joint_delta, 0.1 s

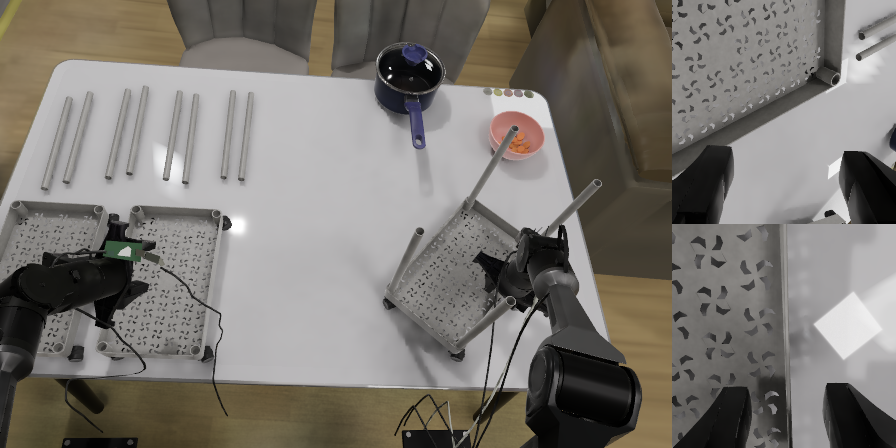R joints -13 104 -68 -5 48 34, 343 -368 66, 7 -8 -99, -63 -77 2, 33. L joints 11 75 -50 -34 48 -49, 297 262 186, 55 -28 -79, 79 -13 60, 51. Camera -3 -2 919, 48 -4 -88, 5 -100 8

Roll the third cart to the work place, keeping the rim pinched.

R496517505500484494496 L500500500500500500501
